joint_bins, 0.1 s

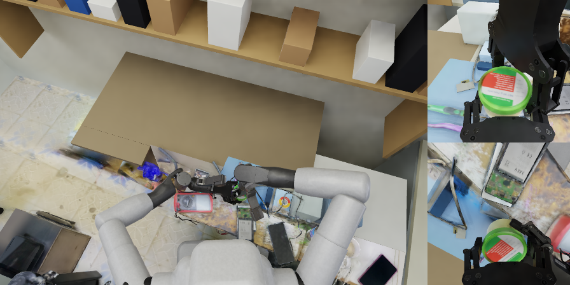R joints 112 28 -125 -108 -10 -36 54, 339 -105 111, -1 0 -100, -37 93 0, 72. L joints -57 32 92 -79 -52 -11 -43, 353 -97 80, -15 -94 -31, -99 16 0, 64. Camera 50 26 1245, 43 -1 -90, -3 -100 0

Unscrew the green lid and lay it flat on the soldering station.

128 128 128 128 128 128 128 241 128 128 128 128 128 128 128 78
